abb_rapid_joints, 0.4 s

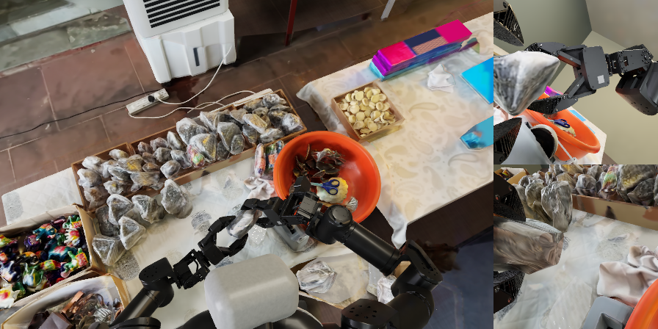R joints -35 -49 53 -111 -155 10 -49, 411 -22 184, 18 66 -73, -50 -57 -65, 63. L joints 3 37 -36 -95 -36 -31 15, 376 -4 199, 59 -80 12, -41 -41 -81, 92. Camera 40 10 1389, 42 -3 -91, -5 -100 1
T_ROB_R: MoveAbsJ [-34.9,-49.2,53.3,-111.3,-155.4,10.4,-49.1], vmax, fine, tool0;
T_ROB_R: g_MoveTo 63.4;
T_ROB_L: MoveAbsJ [2.7,37.0,-36.4,-94.6,-35.7,-30.8,15.2], vmax, fine, tool0;
T_ROB_L: g_MoveTo 92.1;

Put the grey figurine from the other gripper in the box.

T_ROB_R: MoveAbsJ [-34.9,-49.5,53.1,-111.4,-155.6,10.6,-49.0], vmax, fine, tool0;
T_ROB_R: g_MoveTo 22.8;
T_ROB_L: MoveAbsJ [8.4,43.3,-33.6,-95.6,-35.7,-34.8,20.0], vmax, fine, tool0;
T_ROB_L: g_MoveTo 92.4;
